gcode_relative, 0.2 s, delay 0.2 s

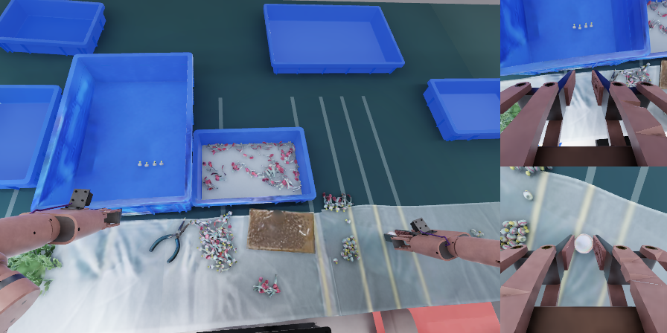R 499 -359 36, 30 7 -95, 26 -97 1, 28. L 555 364 190, 37 -3 -93, -9 -100 0, 25. Camera 388 105 755, 43 -8 -90, -6 -100 6

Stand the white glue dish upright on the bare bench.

T1 G91 G1 X-0.4 Y0.1 Z-7.5 A0.0 B0.0 C0.0 S17.3
T2 G91 G1 X0.0 Y0.0 Z0.0 A0.0 B0.0 C0.0 S26.2
